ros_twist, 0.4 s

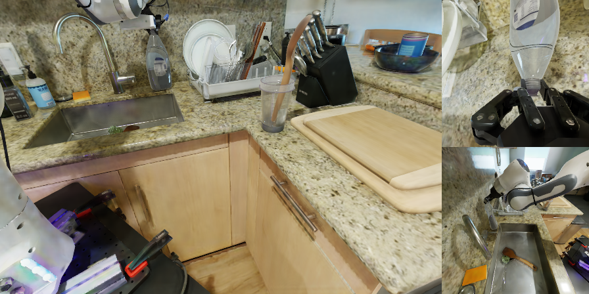R 763 505 263, 64 41 -65, -54 84 0, 30. Camera 46 -430 348, 66 52 -54, 60 -80 -4

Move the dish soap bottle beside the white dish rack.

twist: {linear: {x: -0.001, y: 0.000, z: -0.020}, angular: {x: 0.01, y: 0.00, z: -0.01}}
gripper: {position: 0.000}
